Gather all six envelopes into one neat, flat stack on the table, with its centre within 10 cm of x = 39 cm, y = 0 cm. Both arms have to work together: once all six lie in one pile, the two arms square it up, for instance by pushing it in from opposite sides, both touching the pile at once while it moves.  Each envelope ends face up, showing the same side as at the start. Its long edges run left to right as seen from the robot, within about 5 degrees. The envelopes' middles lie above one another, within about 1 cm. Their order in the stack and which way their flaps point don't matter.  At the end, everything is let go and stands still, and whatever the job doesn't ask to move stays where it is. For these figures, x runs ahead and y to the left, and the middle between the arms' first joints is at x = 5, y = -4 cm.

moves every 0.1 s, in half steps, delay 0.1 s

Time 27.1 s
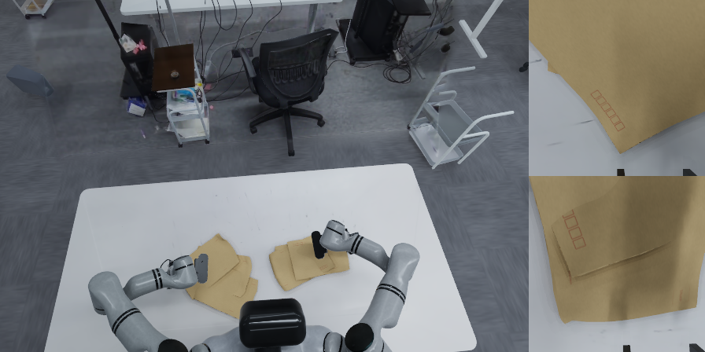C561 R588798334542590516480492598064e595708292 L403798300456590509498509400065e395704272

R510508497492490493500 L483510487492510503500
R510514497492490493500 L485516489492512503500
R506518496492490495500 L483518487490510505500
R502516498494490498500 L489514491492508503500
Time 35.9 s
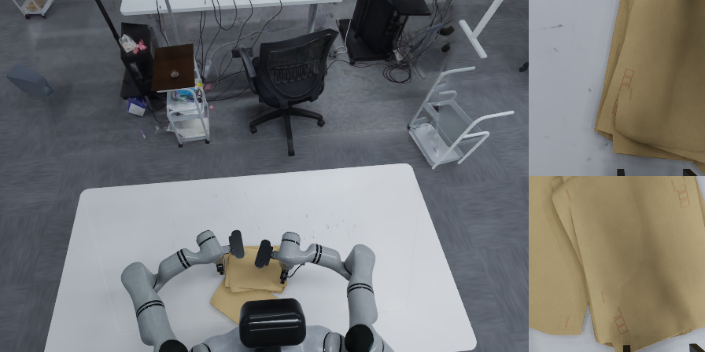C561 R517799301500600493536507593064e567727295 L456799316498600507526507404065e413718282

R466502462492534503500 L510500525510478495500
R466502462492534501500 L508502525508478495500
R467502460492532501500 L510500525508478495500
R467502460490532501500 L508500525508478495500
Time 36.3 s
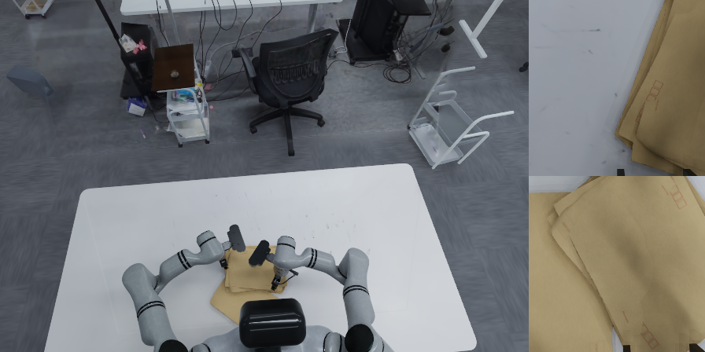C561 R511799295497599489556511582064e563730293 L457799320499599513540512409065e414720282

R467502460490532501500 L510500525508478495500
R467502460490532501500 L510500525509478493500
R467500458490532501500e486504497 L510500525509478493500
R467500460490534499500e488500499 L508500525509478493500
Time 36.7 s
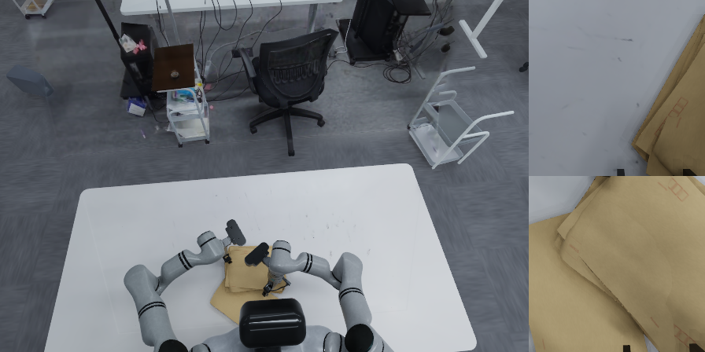C561 R505799287493598483575516565064e559733291 L459799326501598519554515417065e414721281

R466500464490532499500 L510500525509478493500
R464500462490532499500 L508500525507478492500
R465500460488532499500 L508500525507478492500
R467500460488532499500e488498501 L508500527509478493500
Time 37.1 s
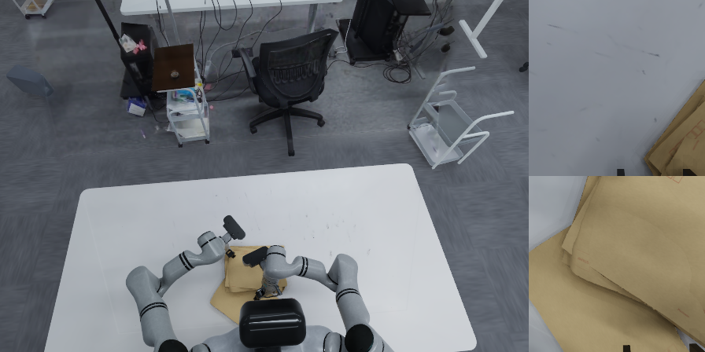C561 R498798280489597479588519543064e556734290 L461798331503597524568516428065e416723280

R469500460488532497500e492494505 L510502525509478491500
R468500466488532497500 L510502525507478490500
R466500464488532497500 L508500525507478490500
R465500460488532497500 L510498525507480490500
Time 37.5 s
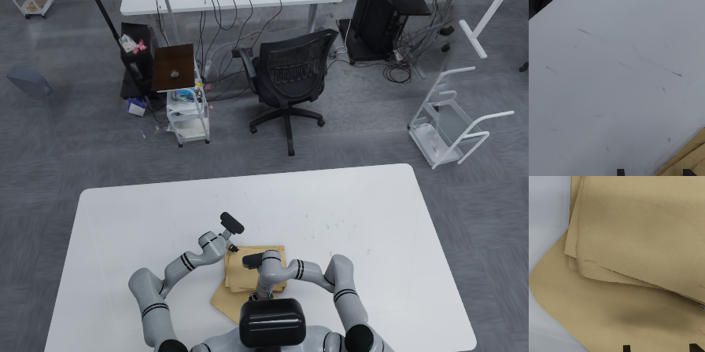C561 R492798273486596474596519518064e554734289 L463798336505595530579515441065e417726279

R467500460486532497500e488492505 L508500525507480490500
R467500460486532495500e491486511 L508500525507478490500e513522491
R470500468488532495500 L508502525509478491500e513522489
R468500464486530495500 L511502521507480488500
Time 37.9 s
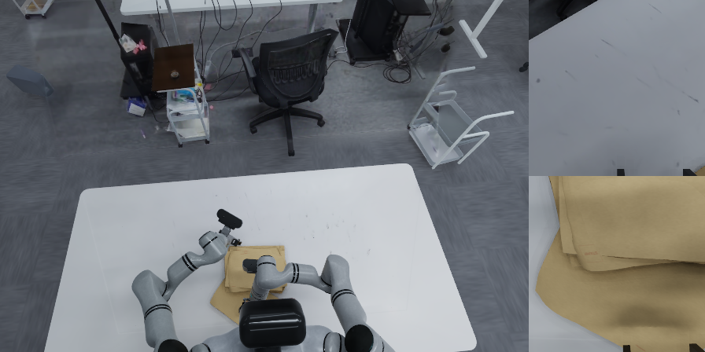C561 R486798266482594469598516493064e551734289 L464798341506593537589512455065e419729278

R467500460486530495500e484498499 L511502523507480488500
R465500460486532495500e484492505 L508500527507478488500
R466498464486530493500 L510502525507480488500
R468500466484530493500 L509506523507482488500
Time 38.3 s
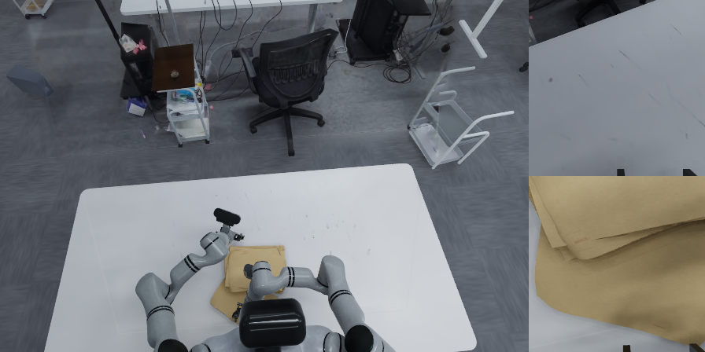C561 R480798258479591465594509468064e548735288 L466798346508590542595506469065e421732277

R465500460484530493500 L509512521505482488500
R468516464486528493500e488496501 L505522516503486490500
R470526468488522495500e494492506 L505528512502490494500
R487520487494512498500 L502520504502494496500
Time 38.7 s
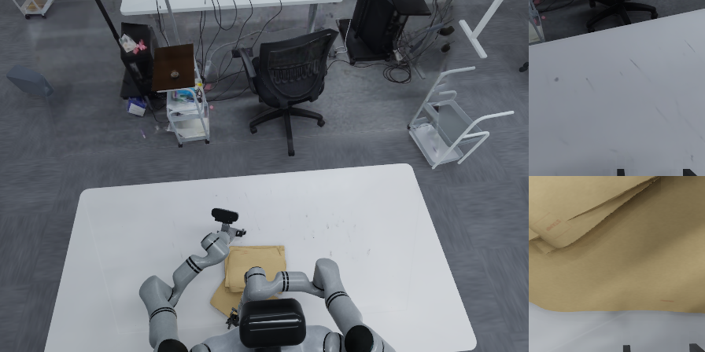C561 R473801251476589460586501450064e545735287 L467802350509588546598500480065e423735275

R494520496 L504518500
R496526496e501490510 L500520500
R498520498e501480518 L500516498
R498516504 L500516498
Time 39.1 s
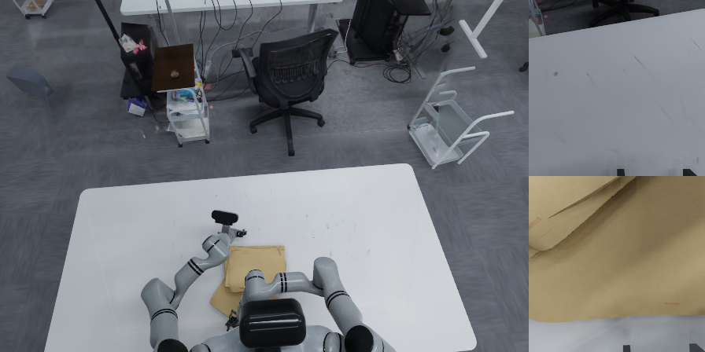C561 R473805250476588459586500449064e545734287 L467805350510588546598500480065e423736274

R498520504 L500518500
R500518500 L500518498
R498514498e497480516 L502514500
R498514498e495476520 L502516500
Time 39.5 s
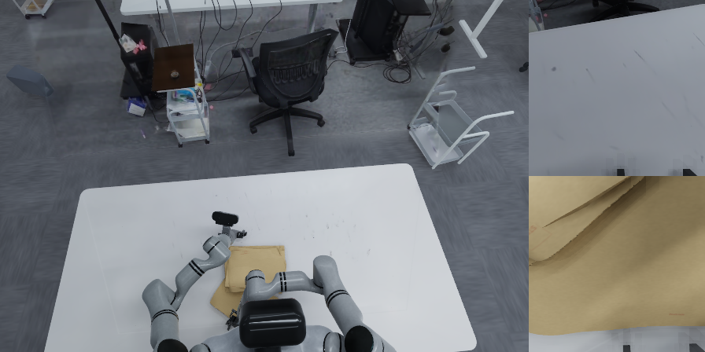C561 R473808250476588459586500449064e545732289 L468808350510588546598500480065e424737273

R499512508 L500514500
R500510504 L500510500
R498508502 L500508500
R498506500e495482514 L500506498
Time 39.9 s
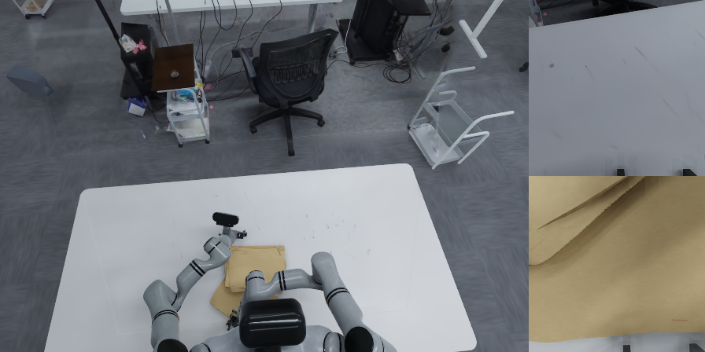C561 R473810251476588460586500449064e545730291 L468810350510588546598500480065e424737272

R498504498e493476516 L500504498
R500504504 L500504500
R500504504
R500504502 L500504500e495492508
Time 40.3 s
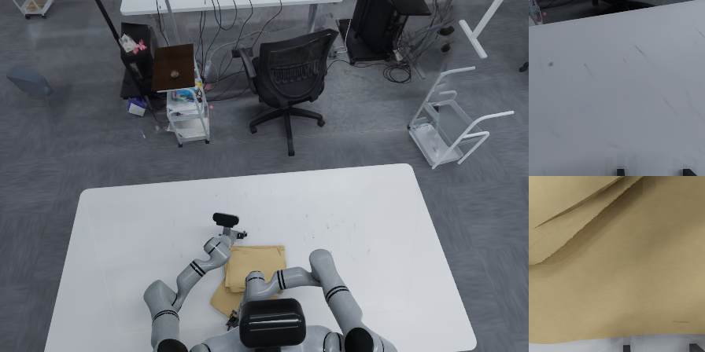C561 R473810250476588460586500449064e544727293 L468810350510588546598500480065e424737273

R498504502e493484510 L500504500e495492508
R498504502e493484510
R498502506
hold
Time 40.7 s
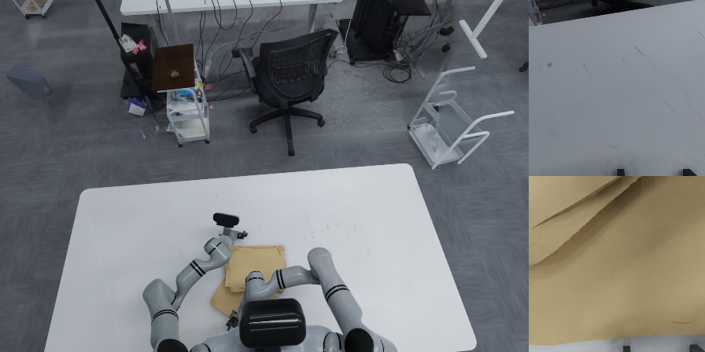C561 R473811250476588460586500449064e543726294 L468811350510588547598500480065e424737273

hold
hold
hold
hold
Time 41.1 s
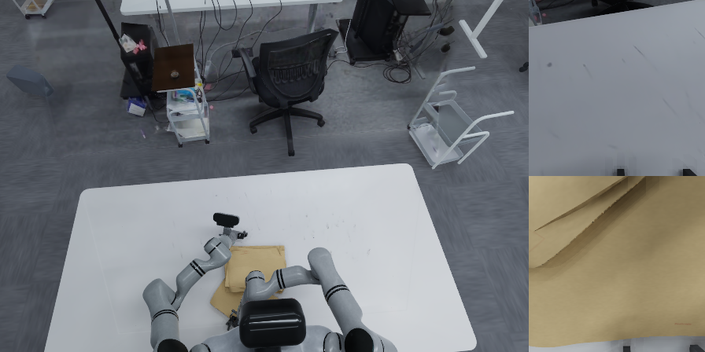C561 R473811250475588460586500448064e543726294 L468811350510588547598500480065e424737273

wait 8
R502502500
R502504500
Re495486508
Re495486508
R504504504
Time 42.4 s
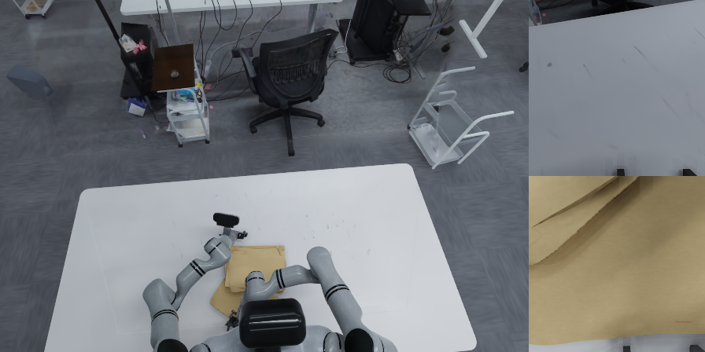C561 R472811250475588459586500448065e543725294 L468811350510588547598500480065e424737273

R504504504
R504504504
R504504504
R504504504
R504504504
R504504504
R504504504
R504504504
R504504504
R504504504
R504500504 L498500498
R504498504
R506498506
R507500509500498498500
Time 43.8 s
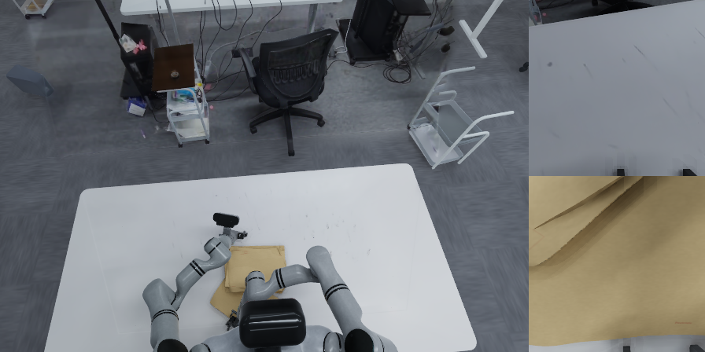C561 R473811250475588460586500448065e543723295 L468811350510588547598499480065e424737273

R513500513500494500500e499482510 L498500498
R517500519500492500500e501480512 L498500496
R522500528500490498500 L500500496
R524500532500488498500 L500500496
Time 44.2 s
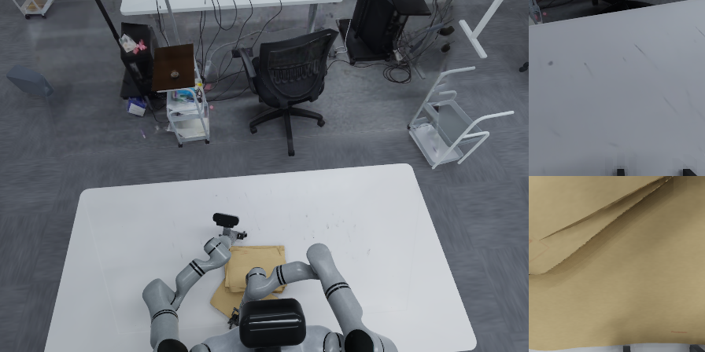C561 R476811253478588458589500454065e543721296 L468811349510588546598500480065e424737273

R528500536504486496500 L500500496496498502500
R530500538508486497500 L498500494492498501500
R529500540510484495500 L500500494488500501500
R529500540512484495500 L502500496486500503500
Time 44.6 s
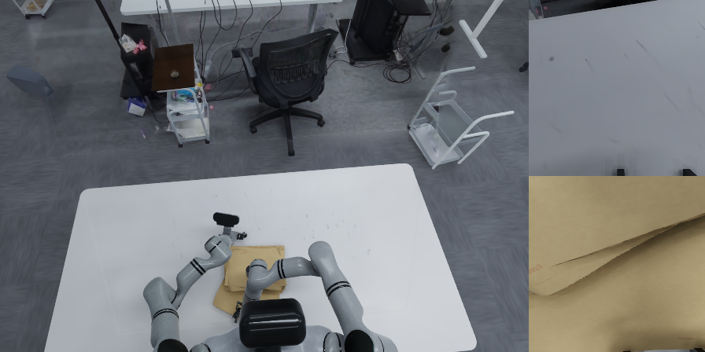C561 R482811261485591460594500466065e543718298 L467811348508591541598500480065e425735276

R529500540514484495500 L500500496488498503500
R529500540512482497500e495472512 L502500494488498503500
R526500536510484497500 L502500494490500501500
R520500535510488497500 L504500494492500501500
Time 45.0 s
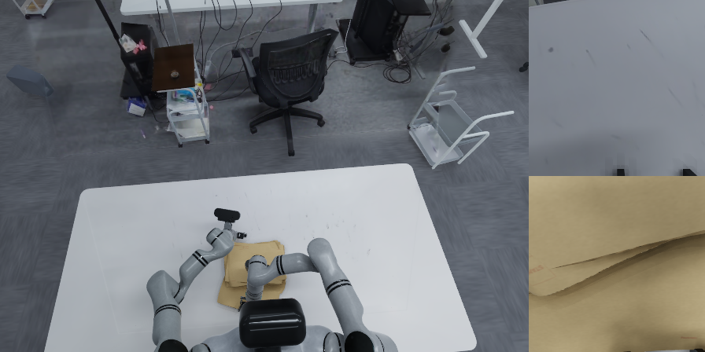C561 R487811267491593465597500476065e543715299 L467811348506594534598500481065e428732279

R518500531508488499500 L502500496494500500500
R518500529506490498500 L502500496494500500500
R516500527506490498500 L502500496494500502500
R516500527506490498500 L502500496
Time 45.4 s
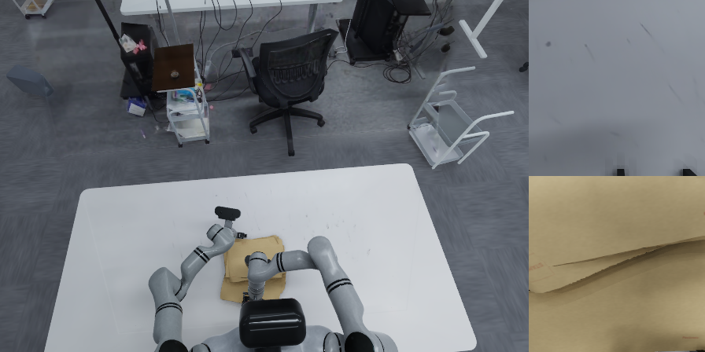C561 R490811272495595469599501484065e543712300 L467811347506595530598500482065e429731281

R516500527506490498500 L504500496496500500500
R516500527506490498500 L504500496494500500500
R514500527504490498500 L504500496
R514500527504492498500 L504500496496500500500
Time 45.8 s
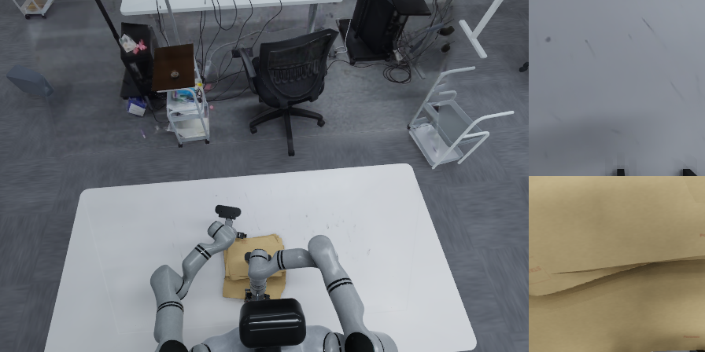C561 R493811277497596472600500492065e543711301 L467811346505596527598500482065e430730282

R514498527500492500500 L504500496500500500500e496496502
R514498527496490500500 L504500494504500500500
R512498525486494499500 L502500496514500497500
R509498517478494501500 L498498498522500495500
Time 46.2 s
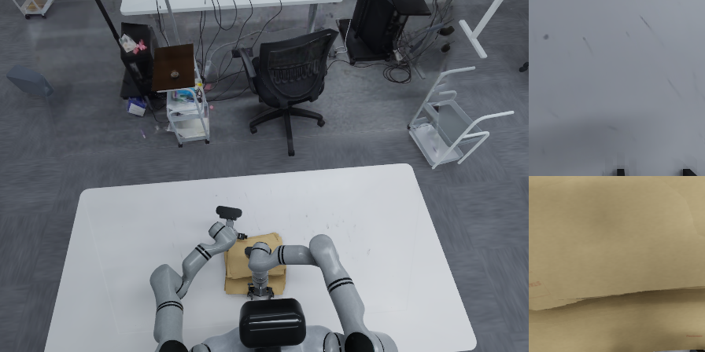C561 R496811283500595469600500500065e542712300 L468811346506595531598500483065e428731280

R509498513474496498500 L494500496526500496500
R509498513476494498500 L496500498526500496500
R505500510486494499500 L496500498516500497500
R504500506496494500500 L498500498506500498500
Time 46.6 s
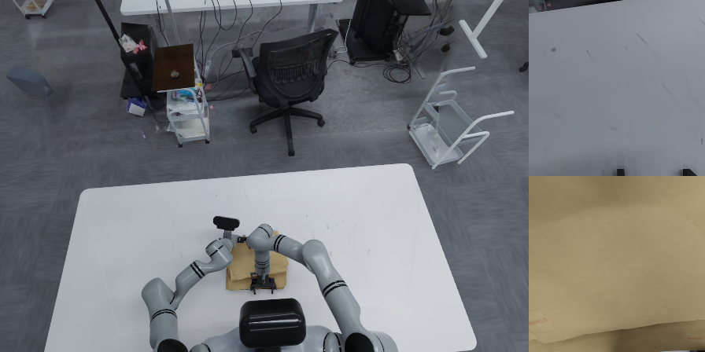C561 R498811288502590456600500504065e537715298 L467811345508589546598500483065e423736273

R502500498 L500500502
R500500494 L501498508
R499496490 L501496512
R499492488 L503492514
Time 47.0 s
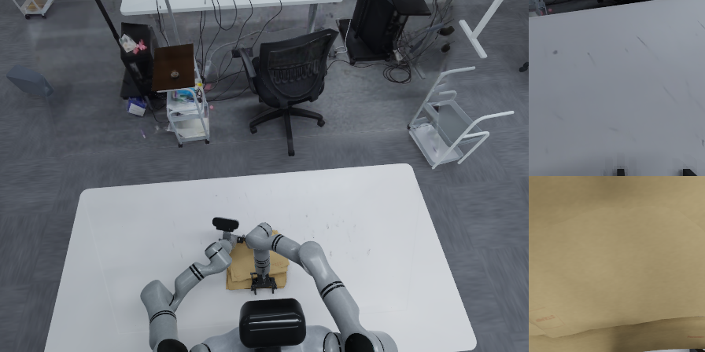C561 R498810287503590456600500507065e537714297 L467811346508589546599500483065e422736272

R501474488 L505472514
R501458490 L505454514
R500442496 L505438512
R500436498 L503434508
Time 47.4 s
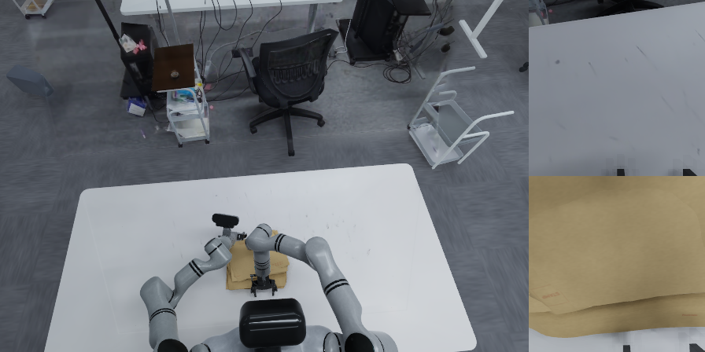C561 R499803284503590456600500506065e541711300 L467804347508589545599500483065e422734275

R499460492504500500500 L507456520502498500500
R499486482508500501500 L510484531500494500500
R496498468516498503500 L521496539496490500500
R496500464522498503500 L535494546494490498500
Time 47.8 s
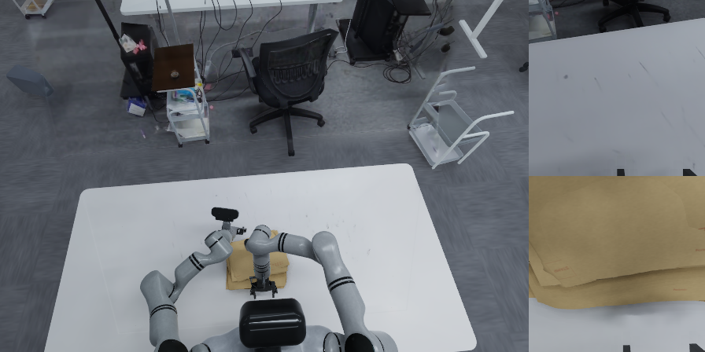C561 R499799281503592462600499506065e544706303 L468799352505590544599501488065e427730281

R490498469528496504500 L553492544494488498500
R485500483534498504500 L562492536492484497500
R478500503534496504500 L571494513492486497500
R477502517530494504500 L569494494494488500500
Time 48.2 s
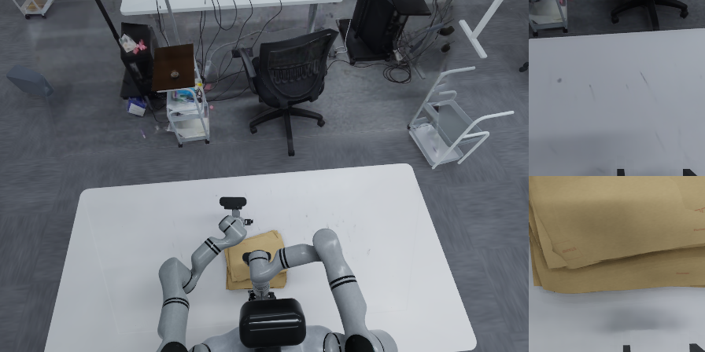C561 R496799277502599483600499505065e543701303 L477799359500592539600499501065e440725287

R479502515520496503500 L549498489496492500500
R486508507512496503500 L535506492498496500500
R487514509510498501500 L523514491498496500500
R490516507508498501500 L525512490500498500500
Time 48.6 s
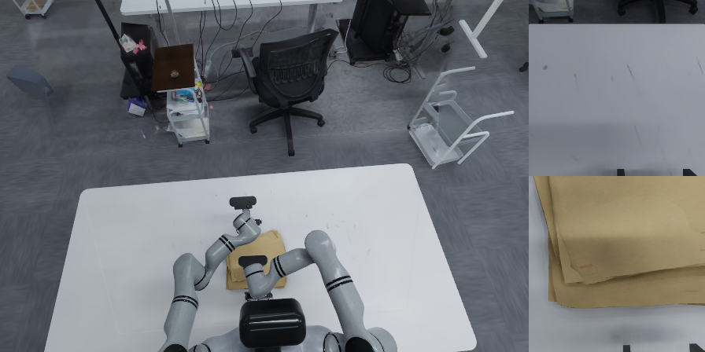C561 R493801281501600495600500507065e539699302 L484801356498594535600500506065e448722289

R490514507506500500500 L520508493500498500500
R494508504 L514506495e508488505
R494508498 L510508501e502488506
R496512498 L506508504
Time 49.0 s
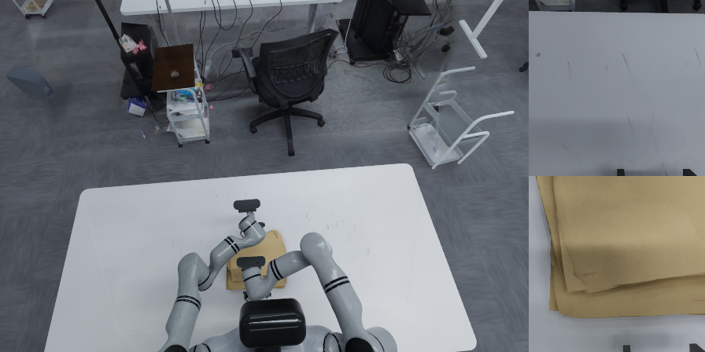C561 R492803282501600498600499507065e537700302 L486803354497594535600500507065e451722289

R498514496e504524498 L504510504
R498516494e506526498 L506512502
R498512494 L504510502
R500504496 L504504502
